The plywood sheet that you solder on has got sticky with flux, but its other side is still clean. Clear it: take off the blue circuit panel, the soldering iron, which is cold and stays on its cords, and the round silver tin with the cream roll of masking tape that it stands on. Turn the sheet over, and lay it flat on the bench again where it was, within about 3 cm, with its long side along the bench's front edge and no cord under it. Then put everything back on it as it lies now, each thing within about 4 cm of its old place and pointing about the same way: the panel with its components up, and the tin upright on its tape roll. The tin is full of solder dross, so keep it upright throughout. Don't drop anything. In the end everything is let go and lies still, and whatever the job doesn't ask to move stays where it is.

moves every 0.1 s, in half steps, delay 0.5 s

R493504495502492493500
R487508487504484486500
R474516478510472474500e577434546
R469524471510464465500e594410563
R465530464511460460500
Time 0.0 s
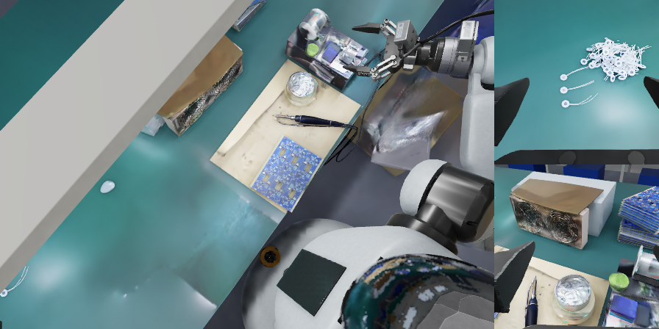C577 R552701364407526524526503597099e629719266 L365703221457558569586502551099e467666112

R465530464511458460500
R464528463514456460500e556392602
R465526464514456460500e548376605
R471530462512456459500
R472528463512458459500
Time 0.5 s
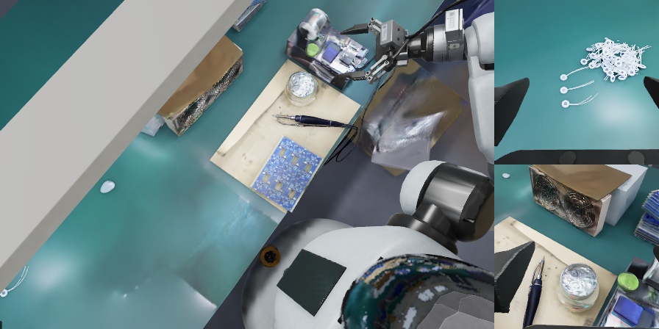C577 R547704360410543507505493600099e641707276 L365703221457558569586502551099e467666112

R474528462513454466500e489394605
R475526461514452470500e481394599
R481528464513448479500
R481524464513444487500
R485528466511444488500
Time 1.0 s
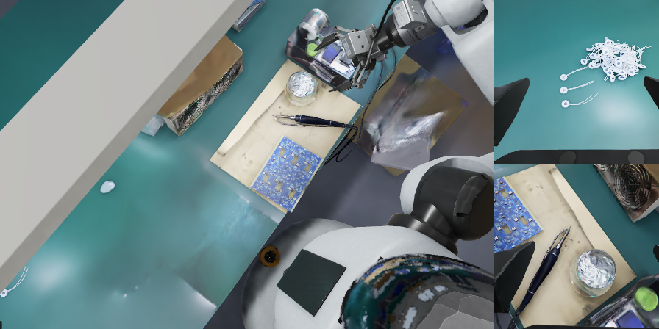C577 R539711351433572484465487593099e651683302 L365703221457558569586502551099e467666112

R486528465513444487500
R488528463513444487500
R491526464512444490500
R492528462512444490500
R492528462511444488500
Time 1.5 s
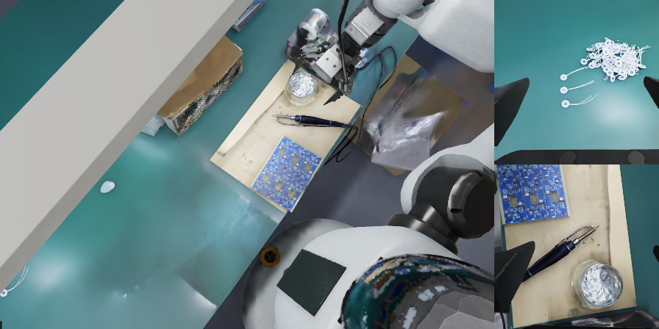C577 R533717342459586470425487565099e644663324 L365703221457558569586502551099e467666112

R491530461511442488500
R491530461512442490500
R490532459510442490500
R490532459510442490500
R488536458502442490490
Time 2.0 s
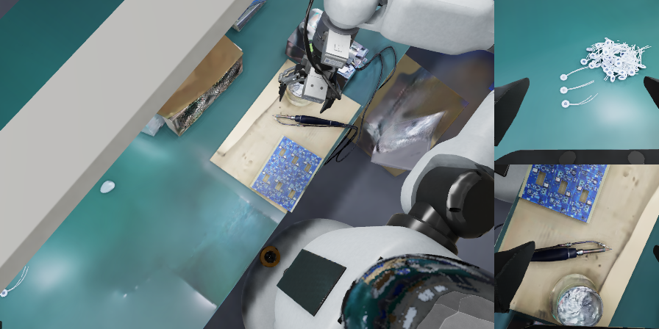C577 R530723333483593467402489519099e630652339 L365703221457558569586502551099e467666112

R487536453495442491490
R488540458494444489484
R487542459494442492489
R485542460494444492485e381464513
R485538460494448492490e379462504
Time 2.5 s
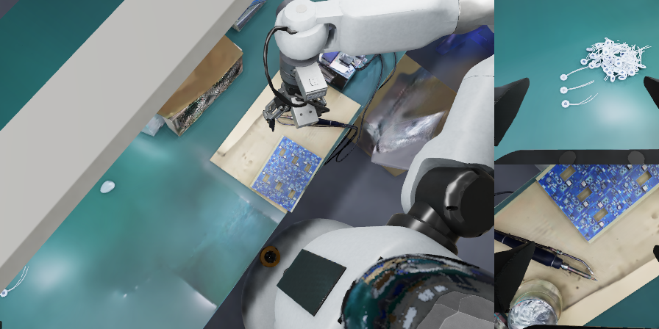C577 R527731324507596473406498467098e609642351 L365703221457558569586502551099e467666112

R491528476499462493491
R494520484499476496495
R499512493497488497500
R499504498e485488497
Re492486496
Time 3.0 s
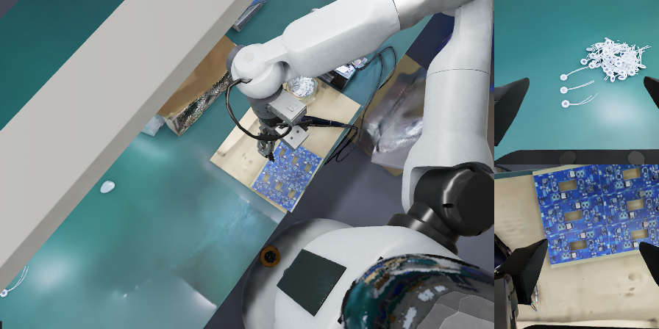C577 R523740313526594477434500425077e584636357 L365703221457558569586502551099e467666112

hold
hold
hold
hold
R508524485
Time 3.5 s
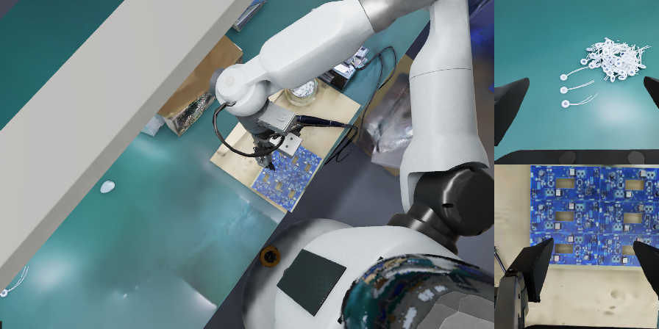C577 R522744310532592480446500416070e571633357 L365703221457558569586502551099e467666112

R515546472
R526558463
R526560468e478522502
R523550478e482516500
R520538486
R509516495502500499460
R505508496502502499460
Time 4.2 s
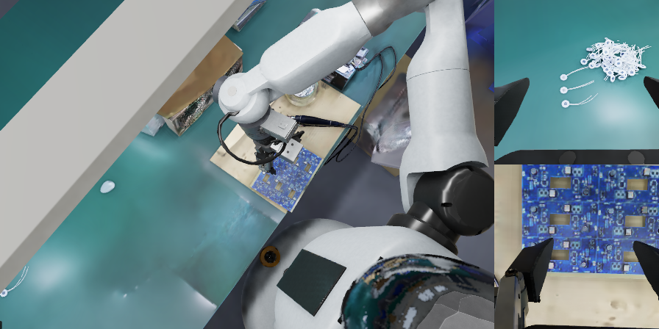C577 R523750307532593481446501416070e570635357 L365703221457558569586502551099e467666112

R506504495500502500460
R507506499500502500460
R507502499502502499460
R507500499500502497460
R506502498499502498460
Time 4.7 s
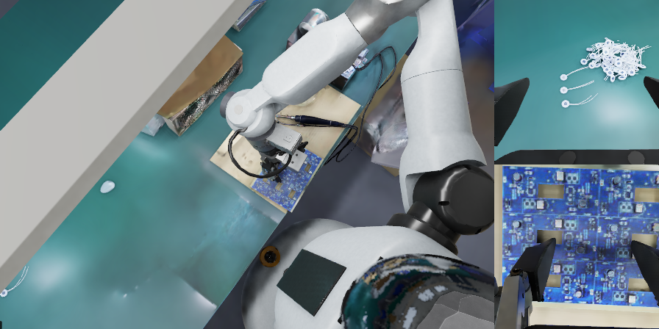C577 R526757304532593481448501415062e567638357 L365703221457558569586502551099e467666112

R505504496499502498460
R503500495498502501469e492506499
R504498499500500500485
R502496499e490506500
Re489510499
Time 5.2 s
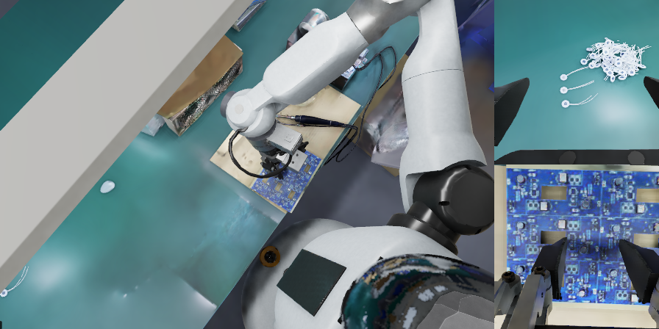C577 R526756305532593482447502415039e568637357 L365703221457558569586502551099e467666112

Re490508500
Re489508499
Re489508499
R499490498
R497480500
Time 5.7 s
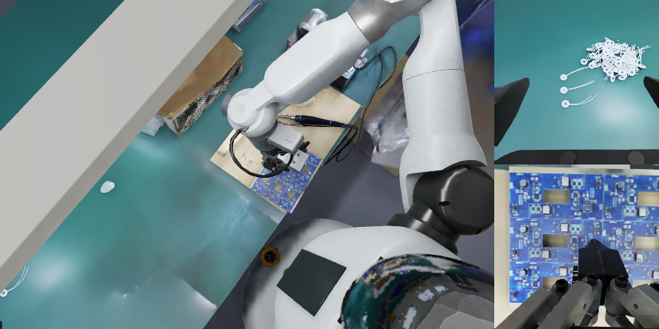C577 R527756304532593481447501415000e568637357 L365703221457558569586502551099e467666112

R484476500498500501540
R475478498498500501540
R478486502500500500540
R488492505501500502540
R498498504501500502531
R498498501500500500520e495488497
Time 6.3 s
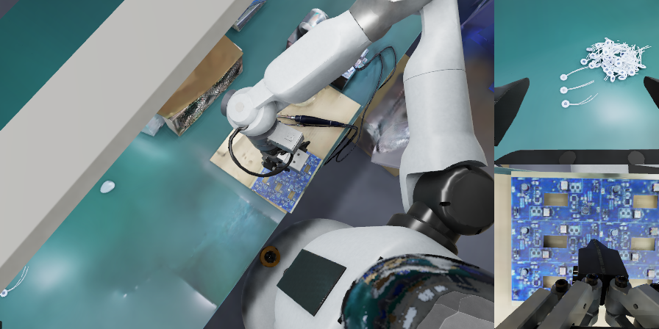C577 R527754304533592480447501415003e568636357 L365703221457558569586502551099e467666112

R500498500500500500508e492488496
hold
hold
hold
hold
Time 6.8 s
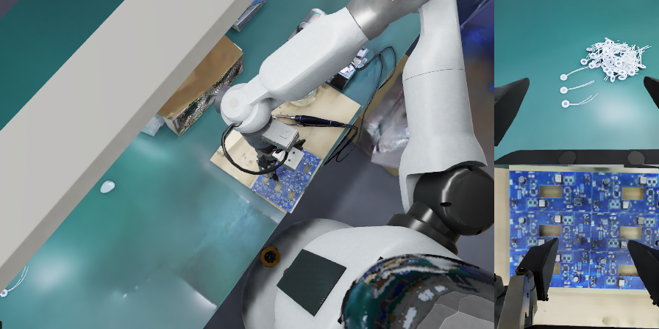C577 R524751304532593480446500416065e567635356 L365703221457558569586502551099e467666112

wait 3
R504514499
R509530495
R514532491
R512526493
R509520495
R509516495
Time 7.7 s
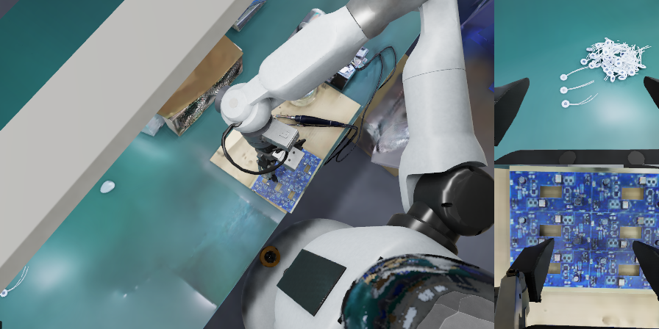C577 R524751304532593480447500415070e567633356 L365703221457558569586502551099e467666112

R505510496
R506508498
R506508498
R506508498
R506508498
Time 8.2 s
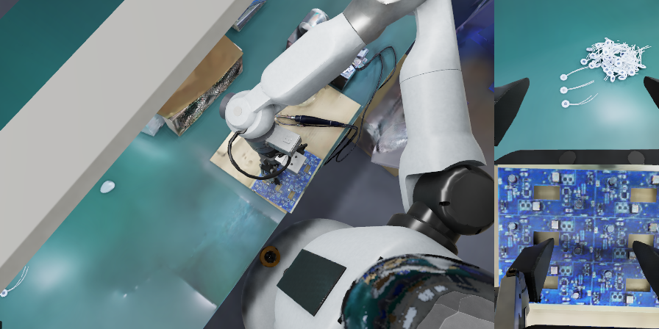C577 R526757303532593480447500415070e566637357 L365703221457558569586502551099e467666112

R506508498
R506508498
R506508498
R506508498
R506508498
R506508498
R506508498
R506508498
R506502498
R506498498
R506500498
hold
R502504499
R502508499
R502508499
R501504502
hold
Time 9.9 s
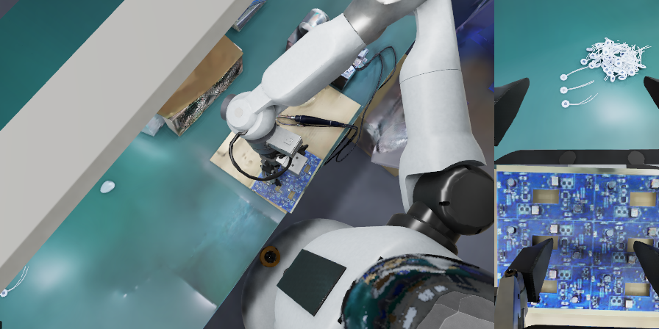C577 R526757303532593480447500415071e566637357 L365703221457558569586502551099e467666112

hold
hold
R500502500500500500460
R500500500500500500460
R500500500500500500460
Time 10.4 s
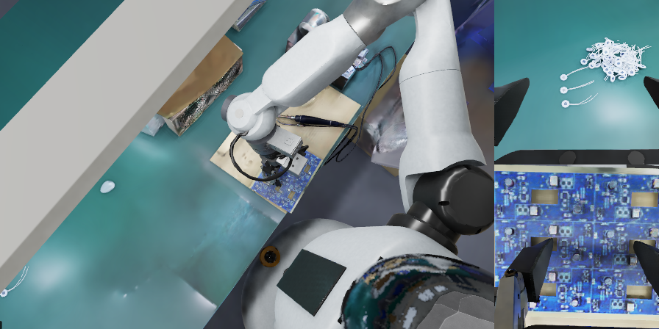C577 R527758302532593480447500415071e566637357 L365703221457558569586502551099e467666112

R500500500500500500460
R500500500500500500460
R500500500500500500460
hold
hold
hold
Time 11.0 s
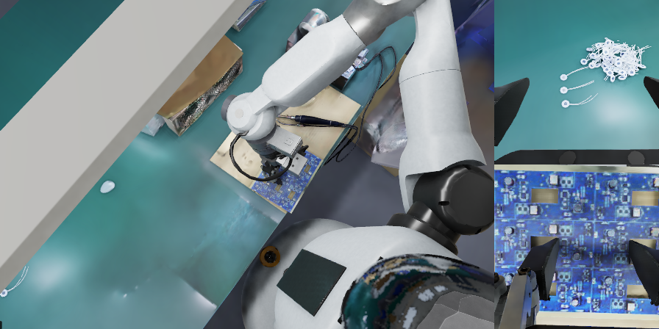C577 R527758303532593480447500415060e566637357 L365703221457558569586502551099e467666112

hold
R496476495
R491452492
R452450464501502502490
R421460439501504502490
R400476420501512502490
R391490419501522502490
R389498413500526503490
R387500414500526503490
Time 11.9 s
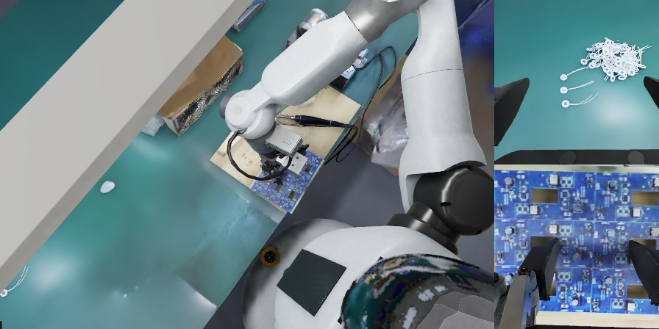C577 R525753301533592480446501416060e564635356 L365703221457558569586502551099e467666112

R391510416500520500490
R396520418500514500490
R427536443500508503490
R455544467e463554481
R484540490e486550496
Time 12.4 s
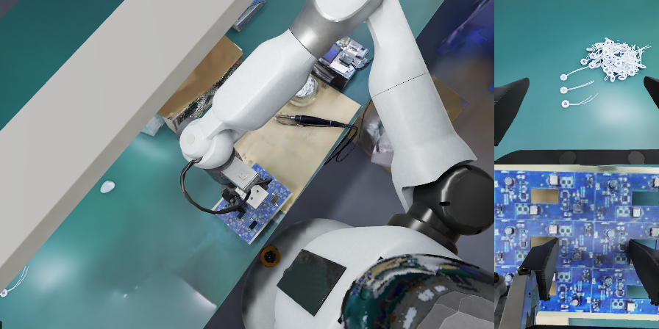C577 R501749280529592475433501426060e540633348 L365703221457558569586502551099e467666112

R494528492
R496512498500500500514
R496502498500500500511
R499498498500500500509
Re504512505
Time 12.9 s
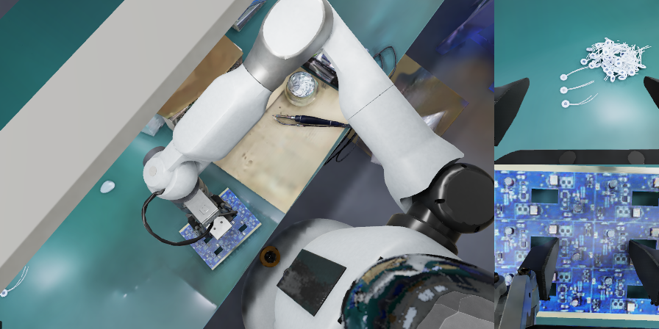C577 R483756266526593473426501432060e523641340 L365703221457558569586502551099e467666112

Re504512505
hold
hold
hold
hold
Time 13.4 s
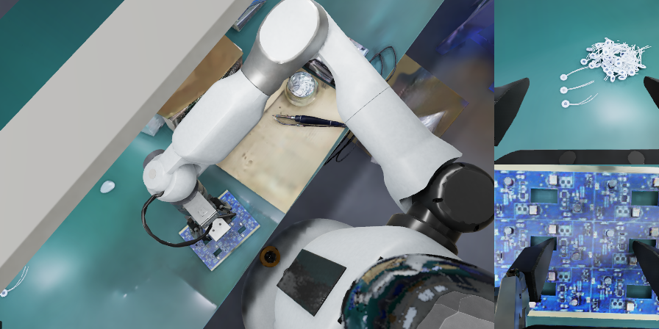C577 R483759266526593473426501432069e522645339 L365703221457558569586502551099e467666112

hold
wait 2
R498476510500502500500
R493452519500504500500
R503428554507522505500
R524420582510538510500
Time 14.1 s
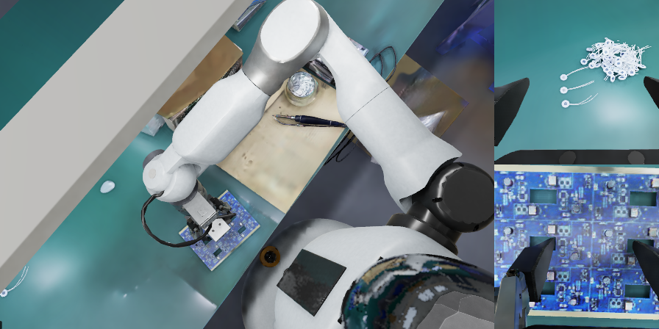C577 R483759266526593473426501432069e524645340 L365703221457558569586502551099e467666112

R551438603511548507505
R568460604508550504505
R581482610507550499509
R579488608507548499507
R579492611507546499509
R579492611506546501506
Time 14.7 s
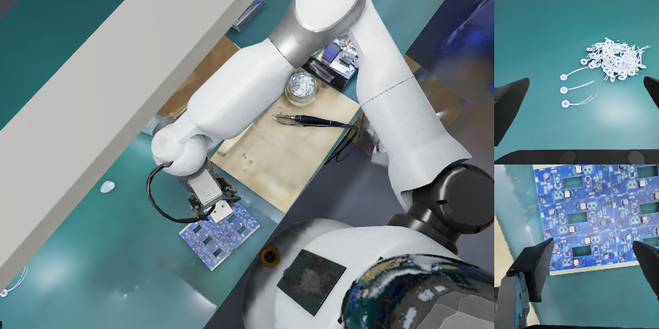C577 R485745279517595473414501449070e538637348 L365703221457558569586502551099e467666112

R578492612506548501509
R576492611507548499507
R575492612507548499509
R575492612506548501506
R573496613506548501508
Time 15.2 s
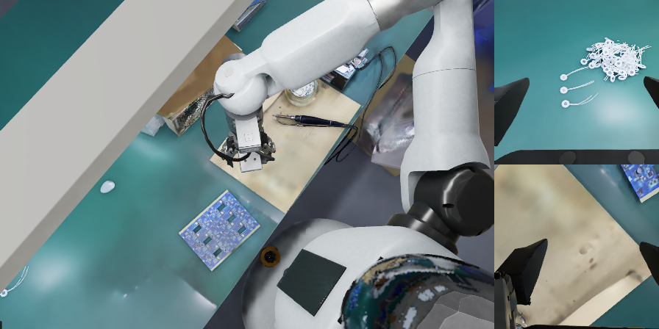C577 R503740307505597475400502490081e577633356 L365703221457558569586502551099e467666112

R573498616506548501506
R569504612503542500500
R565510610503536500500
R549510587503524500500
R534508563502518499500
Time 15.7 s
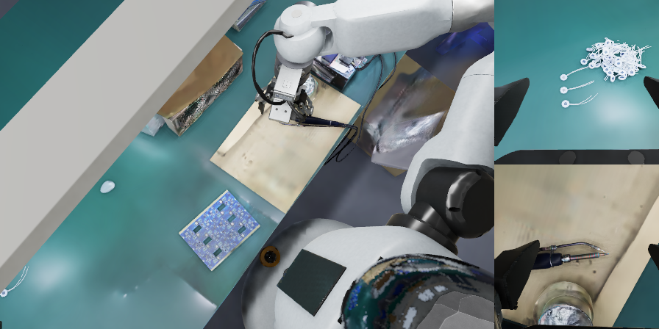C577 R522738336495598481405502532093e612641350 L365703221457558569586502551099e467666112

R516502531500508500500
R506500513
hold
hold
hold
